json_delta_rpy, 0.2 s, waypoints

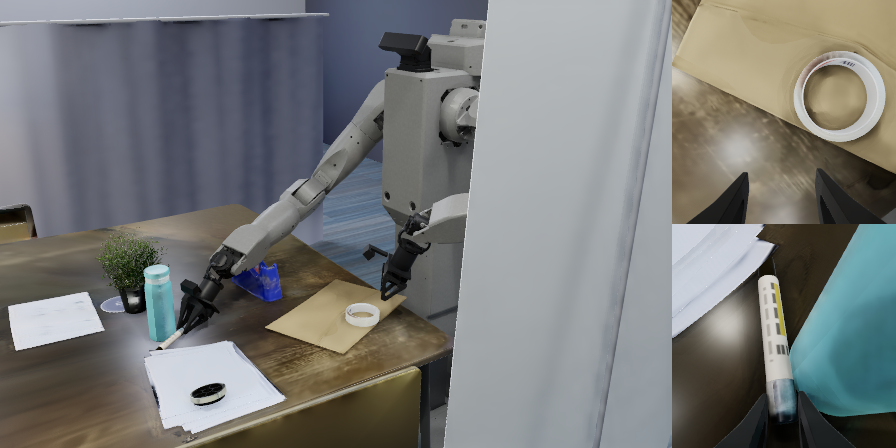R 822 -78 18, 75 25 -61, 44 -88 18, 19. L 369 224 120, 32 -27 -91, -65 -76 0, 41. Base. Head 0 58. Camera 1380 1457 895, -53 -77 -34, -82 57 0

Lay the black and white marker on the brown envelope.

{"right": {"position": {"x": 0.1, "y": 1.3, "z": -0.1}, "grip": 0.00}, "left": {"position": {"x": -0.8, "y": -0.6, "z": -1.0}, "rotation": {"roll": 0.1, "pitch": -0.3, "yaw": -0.2}, "grip": 0.47}, "head": {"pan": 0.0, "tilt": 0.1}}
